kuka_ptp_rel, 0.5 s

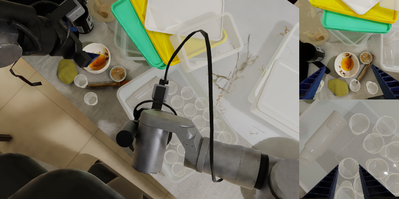R joints -82 -27 90 -112 -44 75 1, 311 37 39, 39 17 -91, 39 -92 0, 46. L joints -3 38 25 -138 53 101 86, 345 312 178, 55 -16 -82, -27 -96 1, 103. Camera 186 -15 821, 19 13 -97, 57 -82 0

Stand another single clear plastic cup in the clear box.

R: PTP_REL {A1 -1.70, A2 -1.58, A3 -1.72, A4 -2.88, A5 -2.09, A6 1.80, A7 0.08}
R: GRIP(46.7)
